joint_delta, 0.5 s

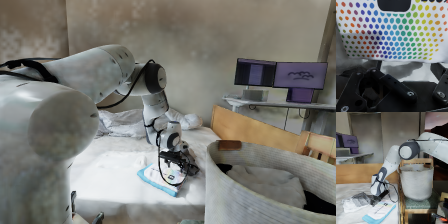R joints 10 61 -7 -92 10 160 0, 683 36 14, 12 -2 -99, 1 100 -2, 89. Camera -73 -303 552, 86 48 -17, 49 -87 5

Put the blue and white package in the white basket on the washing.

R467490525490498493456500
